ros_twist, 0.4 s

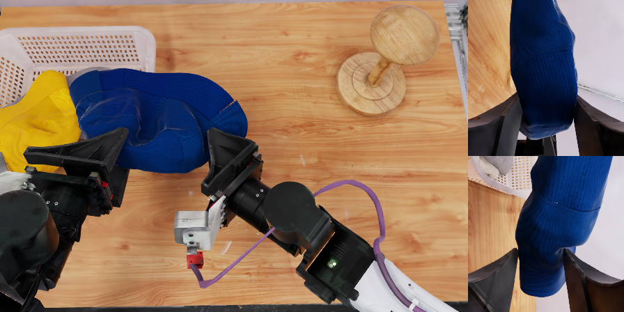R 327 32 260, 60 77 -22, 39 -4 92, 49. L 314 159 310, 91 -15 -39, 38 -6 92, 52. Camera 149 1 823, 28 0 -96, -2 -100 0

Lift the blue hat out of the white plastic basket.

right_twist: {linear: {x: -0.002, y: 0.000, z: 0.001}, angular: {x: 0.00, y: -0.03, z: 0.02}}
right_gripper: {position: 0.007}
left_twist: {linear: {x: -0.003, y: 0.000, z: -0.003}, angular: {x: 0.02, y: 0.00, z: -0.02}}
left_gripper: {position: 0.070}
